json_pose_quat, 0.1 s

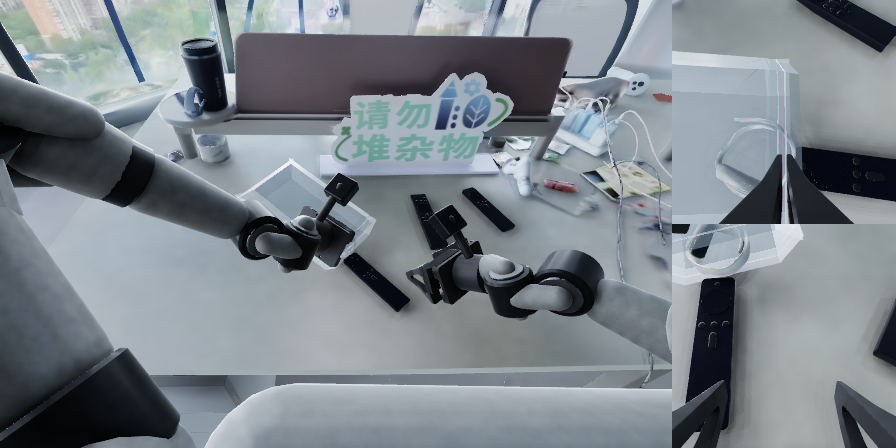R 435 -112 63, 60 46 -65, 61 -79 0, 69. L 492 38 79, 59 -49 -64, -65 -76 -1, 2. Base. Camera 62 59 546, 70 -1 -71, 1 -100 2
{"right": {"position": [0.435, -0.112, 0.063], "rotation": [0.134, -0.861, -0.292, -0.395], "gripper": 0.069}, "left": {"position": [0.492, 0.038, 0.079], "rotation": [0.142, 0.850, -0.316, 0.398], "gripper": 0.002}, "base": [0.000, 0.000, 0.000]}

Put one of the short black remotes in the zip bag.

{"right": {"position": [0.427, -0.094, 0.063], "rotation": [0.144, -0.856, -0.298, -0.397], "gripper": 0.070}, "left": {"position": [0.492, 0.038, 0.078], "gripper": 0.000}}
